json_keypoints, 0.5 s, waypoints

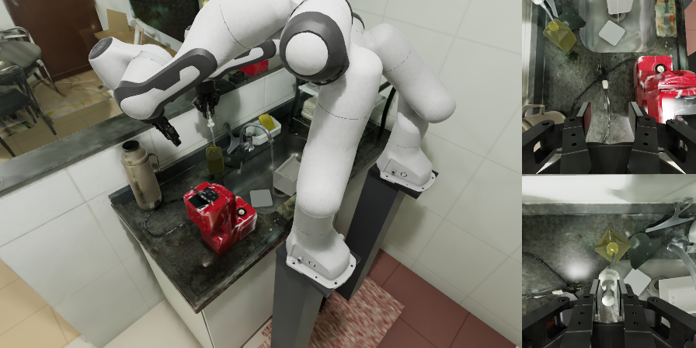R 608 183 315, -1 0 -100, 0 -100 0, 18. L 445 430 416, 0 -34 -94, -100 0 0, 40. Camera -295 760 1007, 52 -49 -70, -69 -72 0
{"right": {"points": [609.0, 183.1, 434.6, 607.9, 201.6, 314.5, 607.8, 164.0, 314.6]}, "left": {"points": [445.6, 470.7, 528.8, 415.0, 429.8, 416.1, 475.3, 429.9, 415.8]}}

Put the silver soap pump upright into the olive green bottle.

{"right": {"points": [616.7, 187.6, 415.9, 616.9, 197.8, 295.9, 616.9, 177.4, 295.9]}, "left": {"points": [445.6, 470.9, 528.7, 415.0, 429.9, 416.1, 475.3, 429.9, 415.8]}}
